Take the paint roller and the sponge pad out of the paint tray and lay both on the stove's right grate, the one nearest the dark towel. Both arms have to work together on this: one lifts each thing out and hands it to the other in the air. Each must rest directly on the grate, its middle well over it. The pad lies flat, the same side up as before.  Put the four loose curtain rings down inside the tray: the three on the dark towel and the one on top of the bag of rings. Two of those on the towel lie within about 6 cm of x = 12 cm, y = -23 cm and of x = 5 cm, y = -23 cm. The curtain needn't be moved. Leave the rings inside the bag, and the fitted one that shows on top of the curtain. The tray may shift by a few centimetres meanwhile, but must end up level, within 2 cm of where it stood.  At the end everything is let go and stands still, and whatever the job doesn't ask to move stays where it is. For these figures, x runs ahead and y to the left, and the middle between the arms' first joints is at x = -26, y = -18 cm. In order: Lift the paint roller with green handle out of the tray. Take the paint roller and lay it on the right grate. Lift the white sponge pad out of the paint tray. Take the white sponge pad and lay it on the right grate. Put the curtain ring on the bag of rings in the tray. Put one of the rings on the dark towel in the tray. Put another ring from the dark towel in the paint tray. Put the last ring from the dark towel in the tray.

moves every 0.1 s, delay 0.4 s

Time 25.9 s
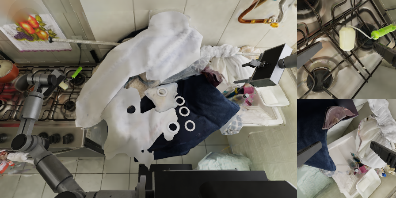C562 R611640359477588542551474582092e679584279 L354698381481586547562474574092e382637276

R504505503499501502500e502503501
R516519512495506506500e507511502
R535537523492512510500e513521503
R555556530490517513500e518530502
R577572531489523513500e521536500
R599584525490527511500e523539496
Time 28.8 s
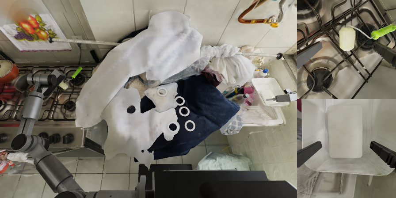C562 R717719365495592538599499513092e697621274 L354698381481586547562474574092e382637276

R499505502500500501494
R500501501500500501494
R500500500500500500488
R500500500500500500488
R500500500500500500488
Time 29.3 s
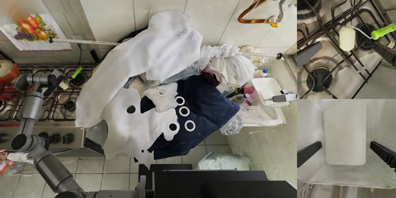C562 R717724367495592538599500513091e695625278 L354698381481586547562474574092e382637276

R500500500500500500488
R500500500500500500488
R500500500500500500488
R500500500500500500488
R500500500500500500488
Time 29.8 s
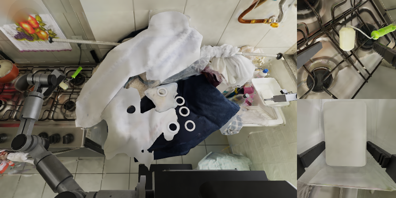C562 R717724367495592538599500513072e695626278 L354698381481586547562474574092e382637276

R500500500500500500488
R500500500500500500494
R500500500500500500494
R500495500500500500494
R500489500500500500504
